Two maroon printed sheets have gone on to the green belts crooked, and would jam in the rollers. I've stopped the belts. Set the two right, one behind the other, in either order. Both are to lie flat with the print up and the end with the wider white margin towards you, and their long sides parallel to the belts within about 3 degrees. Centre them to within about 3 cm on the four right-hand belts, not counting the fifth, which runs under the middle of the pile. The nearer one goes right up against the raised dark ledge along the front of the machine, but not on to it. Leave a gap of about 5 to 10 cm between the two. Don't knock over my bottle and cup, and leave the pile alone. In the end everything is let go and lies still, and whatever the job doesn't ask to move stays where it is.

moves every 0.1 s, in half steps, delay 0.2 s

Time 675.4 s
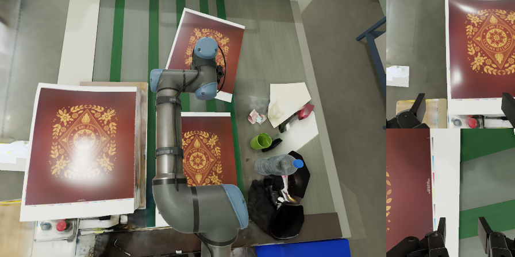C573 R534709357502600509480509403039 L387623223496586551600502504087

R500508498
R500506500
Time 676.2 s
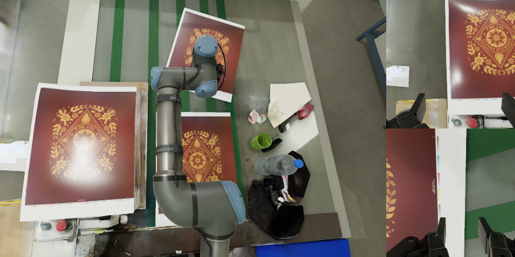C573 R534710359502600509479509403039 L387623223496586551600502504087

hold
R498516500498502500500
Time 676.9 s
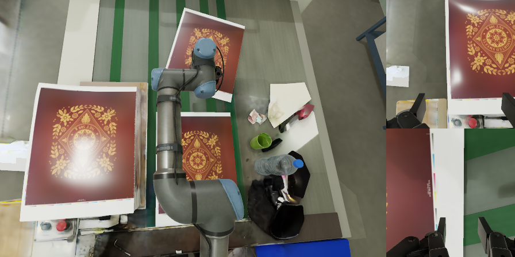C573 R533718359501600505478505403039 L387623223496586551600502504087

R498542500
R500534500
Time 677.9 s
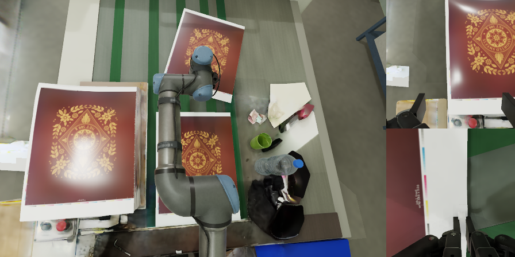C573 R533728359500600503478503402008 L387623223496586551600502504087

hold
hold
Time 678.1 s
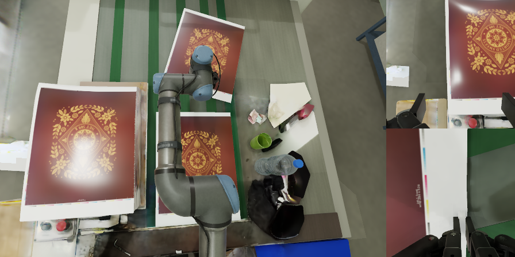C573 R533728359500600502478502402008 L387623223496586551600502504087

hold
R498500498
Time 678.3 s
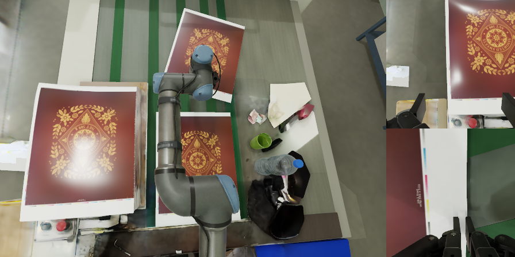C573 R533728359500600502478502402008 L387623223496586551600502504087

R497498494500496500492
R494496487500490500492
R491486483500484500492
R487488480498480500492
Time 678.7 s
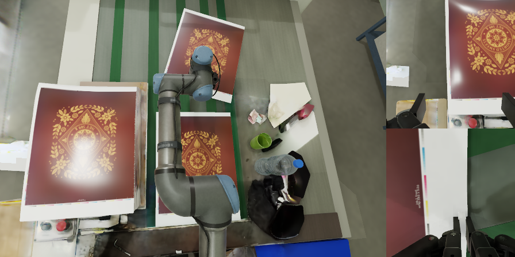C573 R533729358500600502480502402008 L387623223496586551600502504087

R487488480498478500492
R487490480498476500492
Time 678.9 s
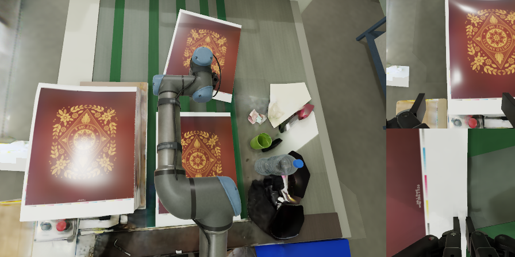C573 R532728356500600501486501401008 L387623223496586551600502504087

R489492479500476500492
R487494482500480500492
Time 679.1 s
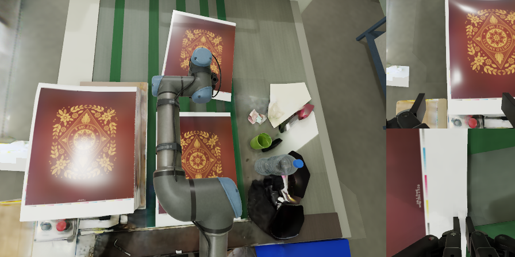C573 R532728354500600500493500400008 L387623223496586551600502504087

R485496482500484500492
R486494486500488502492
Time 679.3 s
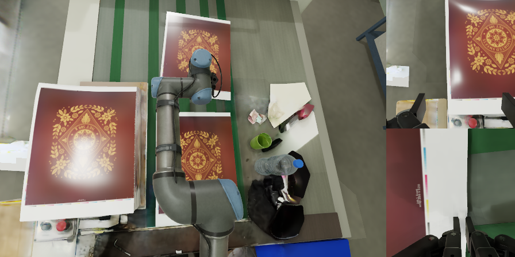C573 R532728352500600500498500400008 L387623223496586551600502504087

R488494490500492502492
R495492497
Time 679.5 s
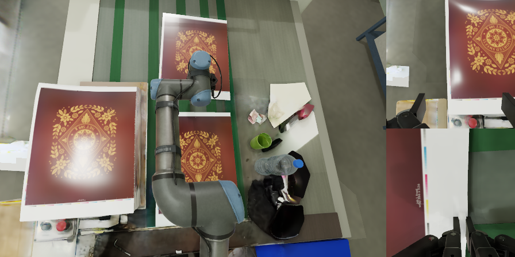C573 R530729350500600500503500400008 L387623223496586551600502504087

R496494501
R498492500
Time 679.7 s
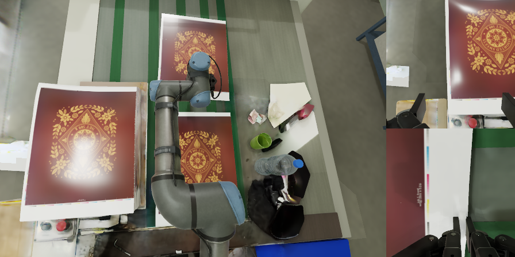C573 R530729350500600500505500400009 L387623223496586551600502504087

R498494500
R498494500
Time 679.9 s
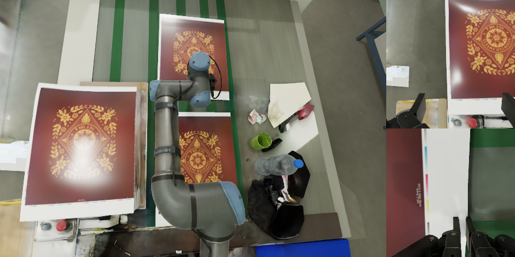C573 R530728350500600500505500400008 L387623223496586551600502504087

R498494502
R498496500
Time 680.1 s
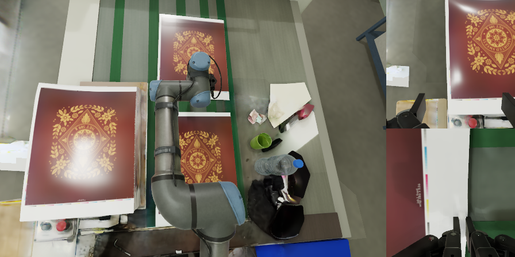C573 R530728350500600500505500400008 L387623223496586551600502504087

R498496500
hold
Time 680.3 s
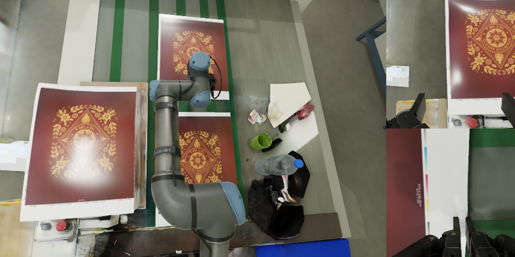C573 R530728350500600500505500400008 L387623223496586551600502504087

hold
hold
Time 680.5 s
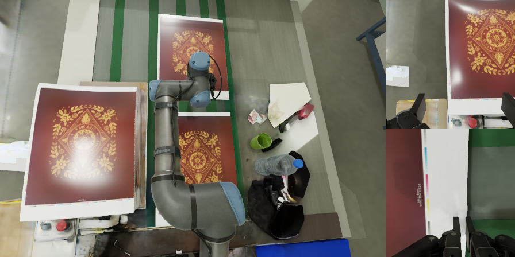C573 R530728350500600500505500400008 L387623223496586551600502504087

hold
hold
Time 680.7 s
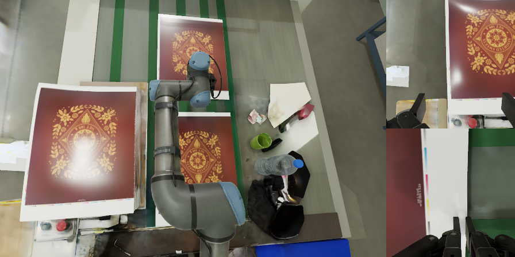C573 R530728350500600500505500400008 L387623223496586551600502504087

hold
hold
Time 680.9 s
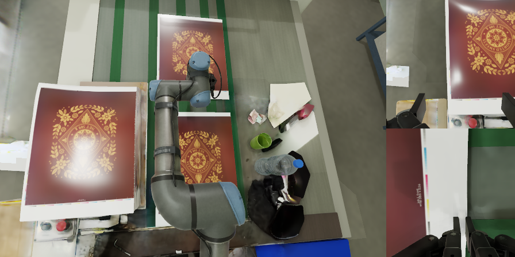C573 R529728350500600500505500400008 L387623223496586551600502504087

hold
hold
